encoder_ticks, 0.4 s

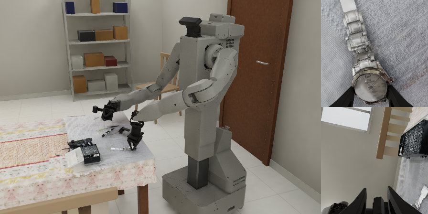R joints -14 -31 21 87 -109 -34 7, 682 -145 158, 64 76 -2, 15 -15 -98, 26. L joints 78 34 -109 -86 81 54 -1, 603 71 20, 10 -14 -98, -82 -57 0, 40. Torso joints -329. Base. Camera 1411 1510 879, -54 -77 -34, -82 57 0
1883,1690,2285,3035,804,1665,2129,26,2940,2438,805,1069,2975,2663,2038,40,-329,0,0,2048

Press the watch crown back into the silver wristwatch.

1883,1690,2285,3035,805,1665,2129,26,2940,2438,805,1069,2975,2663,2038,58,-329,0,0,2048
